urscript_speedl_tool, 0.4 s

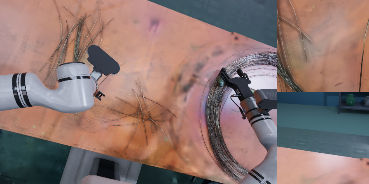R 453 585 95, 2 60 80, 100 -1 -2, 62. L -69 651 23, 1 100 0, 77 -1 -64, 1. Camera 709, 15 99 3, 99 -15 0

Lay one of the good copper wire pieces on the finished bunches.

speedl(in_tool([0.000, 0.000, 0.000, 0.00, 0.00, 0.00]), a=5) # right
rq_move(0) # right
speedl(in_tool([0.023, -0.273, -0.008, 0.01, 0.00, -0.66]), a=5) # left
rq_move(255) # left
